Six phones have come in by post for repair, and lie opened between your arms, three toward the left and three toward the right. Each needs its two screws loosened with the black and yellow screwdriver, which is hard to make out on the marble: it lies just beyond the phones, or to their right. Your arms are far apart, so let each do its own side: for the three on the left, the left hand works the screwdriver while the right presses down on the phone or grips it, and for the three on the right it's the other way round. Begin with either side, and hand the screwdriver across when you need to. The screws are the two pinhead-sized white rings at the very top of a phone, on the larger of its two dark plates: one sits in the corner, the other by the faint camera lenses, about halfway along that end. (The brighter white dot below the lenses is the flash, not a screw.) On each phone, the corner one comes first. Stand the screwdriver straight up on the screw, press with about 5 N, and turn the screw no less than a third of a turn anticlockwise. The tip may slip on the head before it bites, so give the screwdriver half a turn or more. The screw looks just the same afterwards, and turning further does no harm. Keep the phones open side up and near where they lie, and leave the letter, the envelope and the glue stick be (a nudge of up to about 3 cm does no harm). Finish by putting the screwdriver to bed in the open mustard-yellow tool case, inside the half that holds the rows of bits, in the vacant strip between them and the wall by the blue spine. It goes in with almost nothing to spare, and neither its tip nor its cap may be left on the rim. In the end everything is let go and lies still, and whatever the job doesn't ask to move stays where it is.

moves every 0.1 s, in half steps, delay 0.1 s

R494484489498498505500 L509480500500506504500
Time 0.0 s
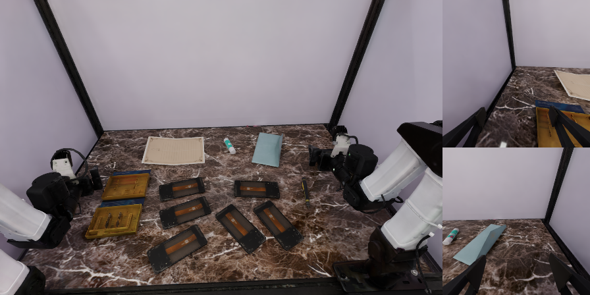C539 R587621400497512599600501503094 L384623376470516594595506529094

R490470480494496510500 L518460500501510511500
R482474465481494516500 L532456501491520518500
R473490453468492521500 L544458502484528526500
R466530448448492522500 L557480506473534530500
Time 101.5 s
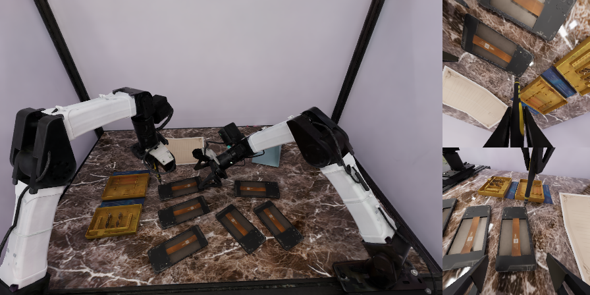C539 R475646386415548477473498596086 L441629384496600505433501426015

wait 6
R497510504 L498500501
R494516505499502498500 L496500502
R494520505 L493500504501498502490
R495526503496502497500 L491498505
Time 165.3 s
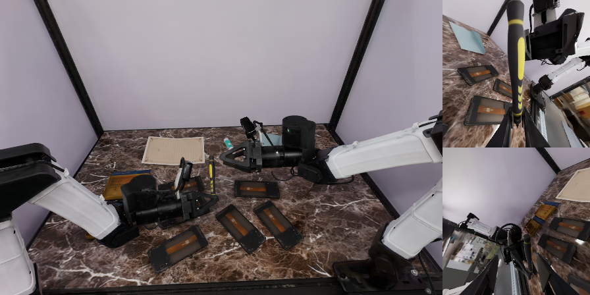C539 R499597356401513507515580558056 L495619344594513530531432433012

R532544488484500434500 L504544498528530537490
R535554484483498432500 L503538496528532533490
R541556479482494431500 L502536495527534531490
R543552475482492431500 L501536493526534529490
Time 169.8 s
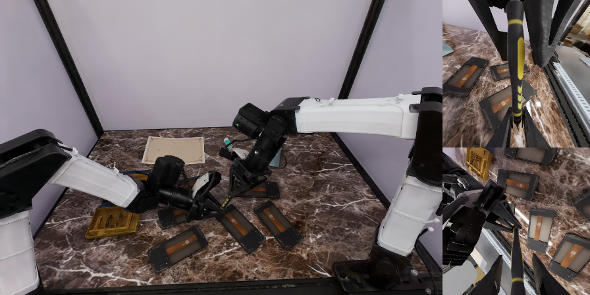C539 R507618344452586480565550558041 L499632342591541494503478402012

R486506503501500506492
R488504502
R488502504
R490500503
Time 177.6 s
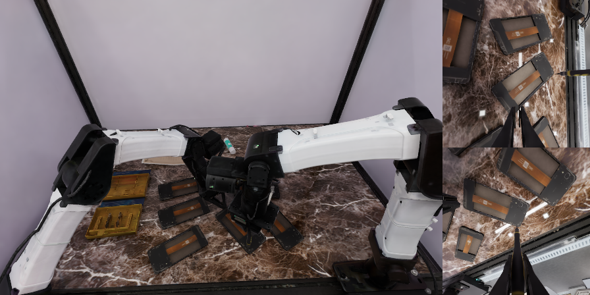C539 R516628322500600502587501450015 L500642353547583468507461408004

R497504504 L496532497494500505500
R497506504 L496530497495500503500
R496508502 L498530496495500503500
R498510501498498496490 L498526496
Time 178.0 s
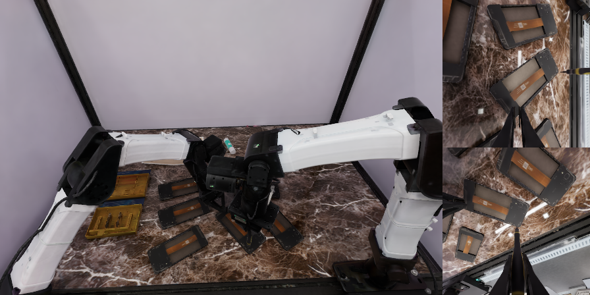C539 R516628323500600502587501450015 L499647352544583466508459409004

R498510501 L500522500496500502500
R498512501 L500520500
R498514501 L501520502496500502500
R498516501497498495490 L501518502
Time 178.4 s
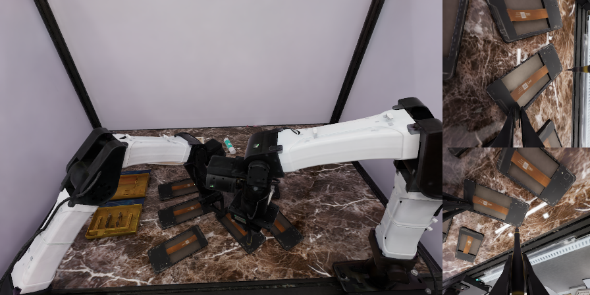C539 R516628323500600502587501450015 L499650352543583464509457410004

R498516501497498495490 L501520502
R498516501497498495490 L500522500496500502500
R498514501497498495490 L500524500
R497514499 L500524500
R497510499 L500524500
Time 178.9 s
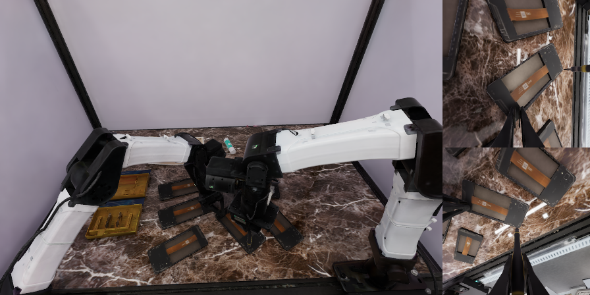C539 R516629323502600501586499450015 L498650352543583464509457410004

R496504500 L500524500
R496500500 L500524500
R496500500 L500524500
L500524500
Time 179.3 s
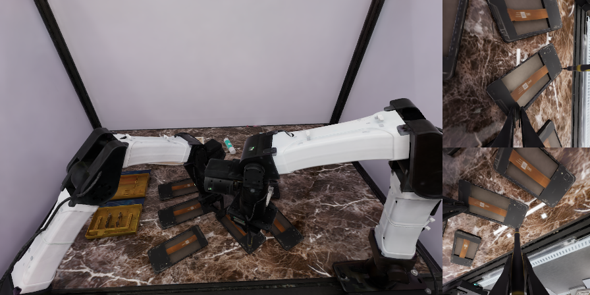C539 R516630323503600501586498450015 L498650352543583464509456411004

L500524500
L500524500
L500524500
L500524500
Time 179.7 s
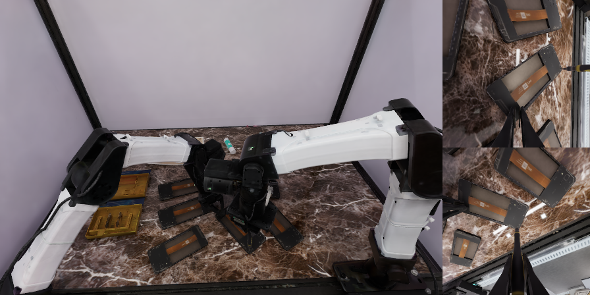C539 R516630323503600500587497450015 L498650352543582463509455411004

L500524500
L500524500
L500524500
R498506501 L499530498498502505500
R497512499 L499534498498502505500
R497516499 L499534498498502505500
R497518499 L499534498
R500518500500454500490 L499534498
R500518500500406500490 L499534498
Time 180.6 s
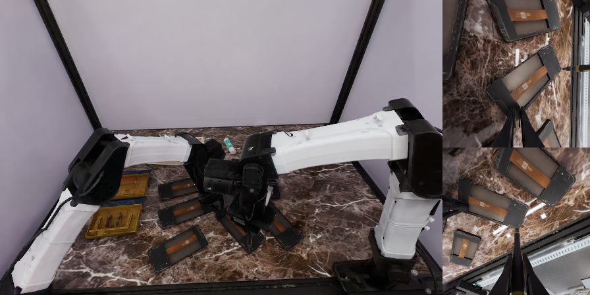C539 R516630323503600500588497452015 L498650352543582462509454411004

R500518500497366499490 L499534498
R500518500497344499490 L499534498
R499518498497334499490 L497534499
R499518498497328499490 L499534498
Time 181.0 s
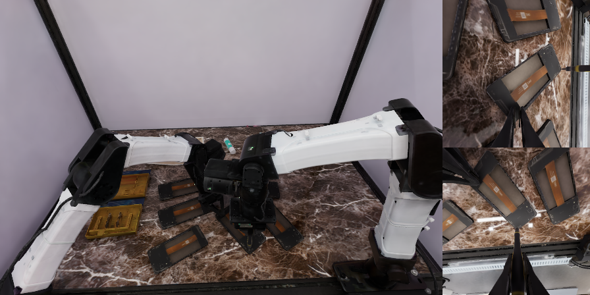C539 R516630323503600500600497506015 L498650352543582462509454412004

R499518498497326499490 L499534498
R499518498497324499490 L499534498501502506500
R499518498497322499490 L497534499
R499518498497322499490 L499534498
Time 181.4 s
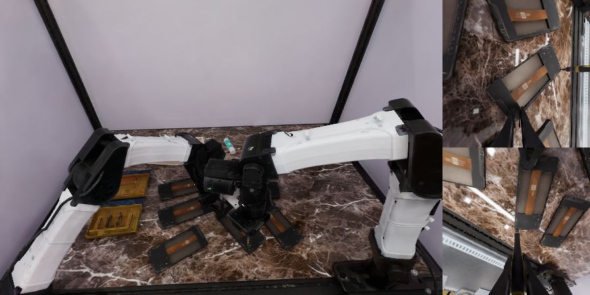C539 R516630323502600500565499576015 L499650352543582462509454412004

R498518496497322499490 L499534498
R498518496497322499490 L499534498
R499518498497322499490 L499534498
R499518498497322499490 L499534498
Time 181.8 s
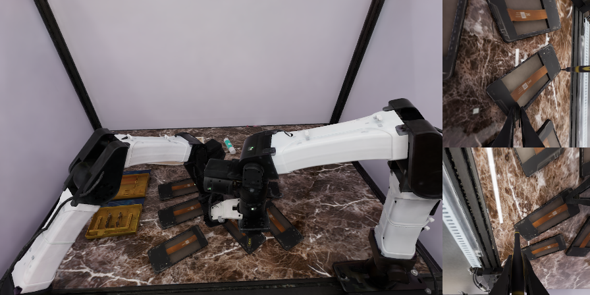C539 R516630323502600499489501599015 L499650352543582462509454412004

R499518498498322501490 L497534499
R499518498498320501490 L499534498
R499518498498320501490 L499534498
R501518497498320501490 L499534498
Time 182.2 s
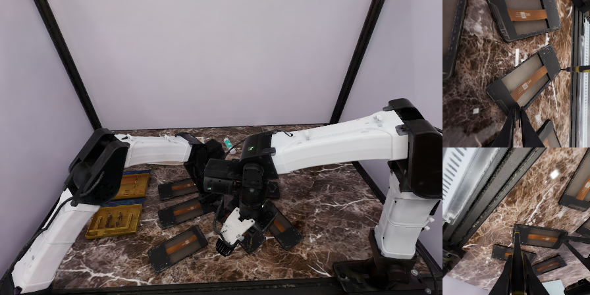C539 R516630324502600498420503560015 L499650352543582462509454412004

R499494498501368502490 L497534499
R499472498502416504490 L497534499
R499460498501456502490 L499534498
R497450499501478502490 L499534498
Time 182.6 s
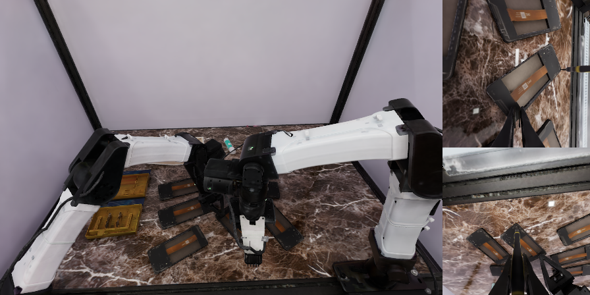C539 R515630324502600498400502504015 L499650352543582462509454412004

R515446503503502505490 L499534498
R534450509503522510490 L499534498
R549464515503536510490 L499534498
R555472519503546510490 L497534499
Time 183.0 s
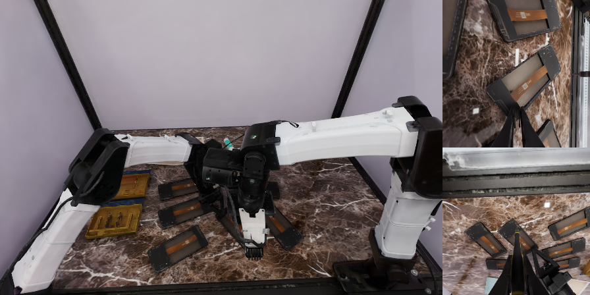C539 R515624325498600499400498502015 L499650352543582462509454412004

R555488519501550506490 L499534498
R548502518500552504490 L499534498
R533516512500554500490 L499534498
R519520506498550496490 L497534499
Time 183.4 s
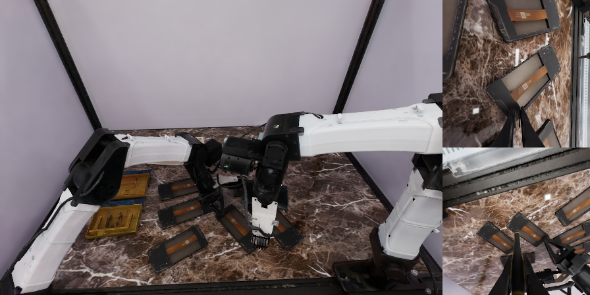C539 R522622328496600500403496523015 L499650352543582462509454412004

R509522500497544495490 L499534498
R506518499498580496490 L497534499
R508518498496618497490 L499534498
R508512498497650499490 L499534498
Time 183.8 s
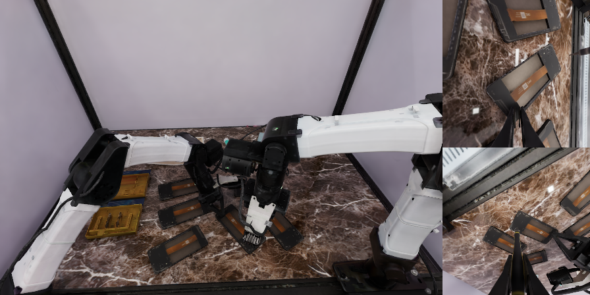C539 R523624329497600500411498546015 L499650352543582462509454412004

R508510498497666499490 L499534498
R508510498497676499490 L499534498
R508512498497680499490 L497534499
R508512498497682499490 L499534498
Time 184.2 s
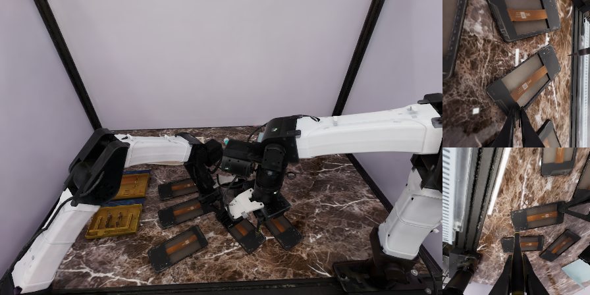C539 R523624329497600500464499593015 L499650352543582462509454412004

R508512498496684500490 L499534498
R510512497496686500490 L499534498
R510512497496686500490 L499534498
R510512497496688500490 L499534498
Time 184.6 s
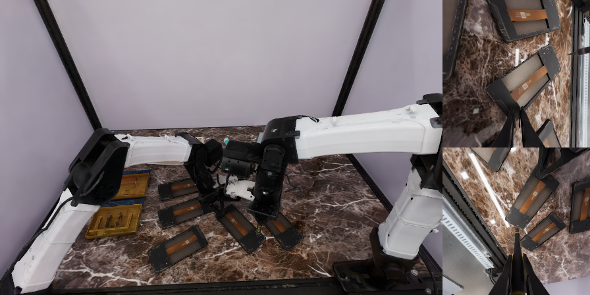C539 R523624328498600501542500591015 L499650352543582462509454412004

R508510498496690500490 L499534498
R508510498496692502490 L499534498
R508510498496692502490 L497534499
R508512498496694500490 L499534498
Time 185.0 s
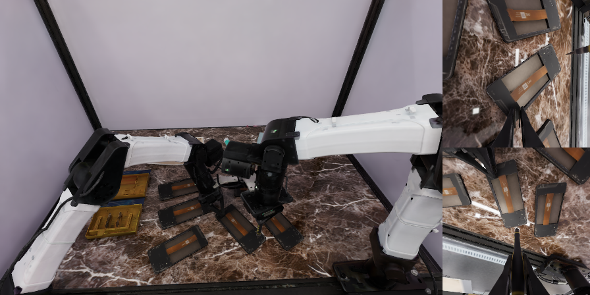C539 R523625328498600501594501533015 L499650352543582462509454412004

R508510498496696500490 L499534498
R508514498498650501490 L497534499
R510520497497604499490 L499534498
R510522497499562498490 L497534499
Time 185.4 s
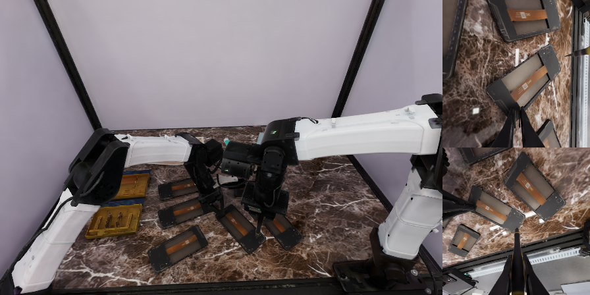C539 R522626328498600501592502461015 L499650352543582462509454412004

R508520498499534498490 L499534498
R508516498500520500490 L499534498
R508514498499514498490 L497534499
R510512497501510497490 L498534496
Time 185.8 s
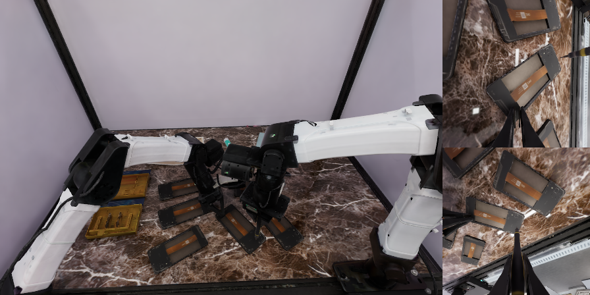C539 R522627328498600501584502446015 L499650352543582462509454412004

R510510497501508497490 L499534498
R510508497501508497490 L499534498
R512508496501508497490 L499534498
R510506497501506497490 L499534498
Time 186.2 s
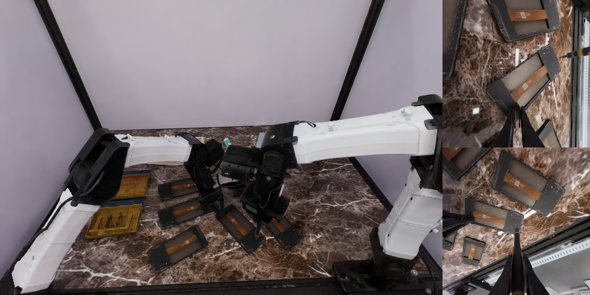C539 R522628328498600501583502444015 L499650352543582462509454412004

R508504498 L497534499
L499534498
L499534498
R501496502 L499534498
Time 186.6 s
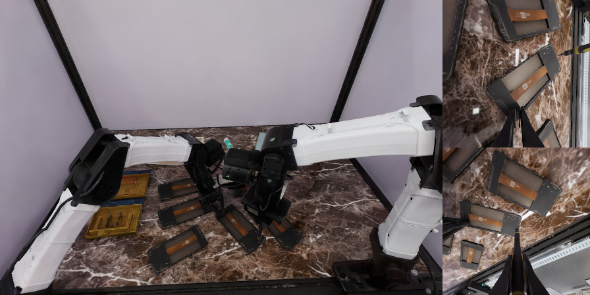C539 R524629328500600501581501442015 L499650352543582462509454412004

R499496503 L497534499
R501496502 L499534498
R499496503 L499534498
R501496502 L497534499
R501496502 L499534498
L497534499
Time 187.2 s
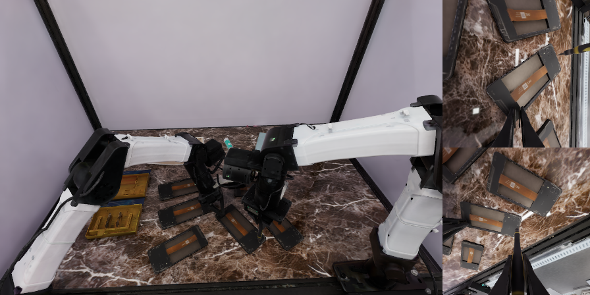C539 R524629328500600501581501442015 L499650352543582462509454412004

L499534498
L499534498
L499534498
R500502500 L499534498
R500504500 L497534499
R500506500 L497534499
R500506500499498498490 L499534498
R500508500 L499534498
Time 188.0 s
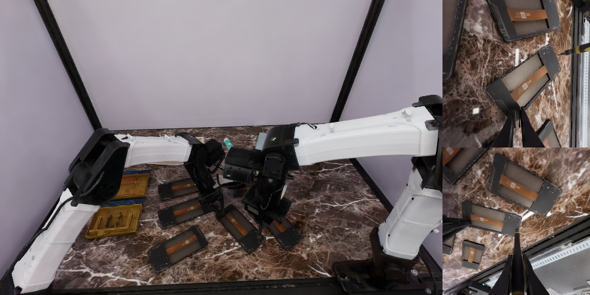C539 R524629328499600502581502442015 L499650352543582462509454412004

R500508500498498496490 L499534498
R500508500 L499534498
R500510500 L497534499
R500512500 L497534499
R499514498497498495490 L497534499
R501514497497498495490 L498534496
R501516497496498493490 L499534498
R502516499496498493490 L497534499
R502516499496498493490 L497534499
R499512498497498495490 L499534498
R499510498 L499534498
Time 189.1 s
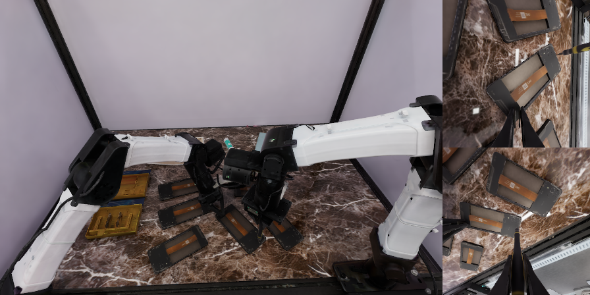C539 R524629328500600501581501442015 L499650352543582462509454412004

R499510498 L499534498
R499510498 L497534499
R499504498 L497534499
R499504498 L499534498
